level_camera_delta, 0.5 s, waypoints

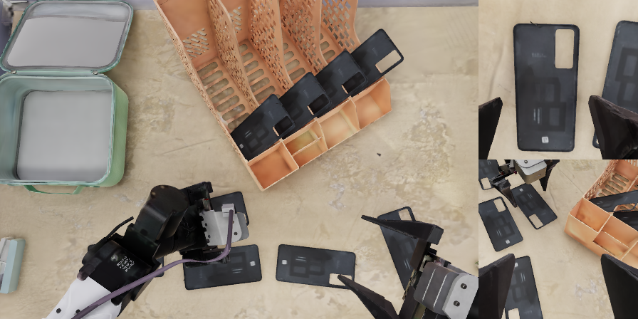R 157 481 -68, -88 26 39, 38 -9 92, 88. L -78 667 -36, 58 79 18, 27 3 -96, 88. Camera 713, -2 99 13, 100 2 0

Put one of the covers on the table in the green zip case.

R498496496503495501500 L505504507504503499500
